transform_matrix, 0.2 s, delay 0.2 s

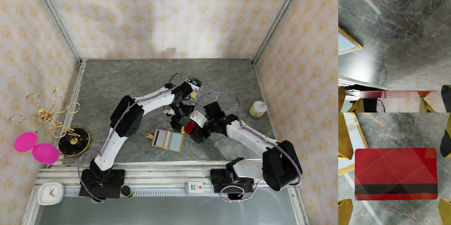R 219 -151 62, 26 38 -89, 82 -58 0, 84. L 254 -107 57, -31 -46 -83, 83 -56 0, 92. Camera -189 15 960, 49 -2 -87, -1 -100 2
right matrix: 0.514 0.816 0.263 0.219 0.725 -0.578 0.375 -0.151 0.458 -0.002 -0.889 0.062; gripper: 0.084
left matrix: 0.471 0.826 -0.310 0.254 0.688 -0.564 -0.457 -0.107 -0.552 0.002 -0.834 0.057; gripper: 0.092

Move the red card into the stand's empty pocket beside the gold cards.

right matrix: 0.514 0.817 0.262 0.219 0.724 -0.577 0.378 -0.150 0.460 -0.004 -0.888 0.062; gripper: 0.073
left matrix: 0.471 0.826 -0.310 0.253 0.690 -0.564 -0.453 -0.106 -0.549 -0.001 -0.836 0.058; gripper: 0.073
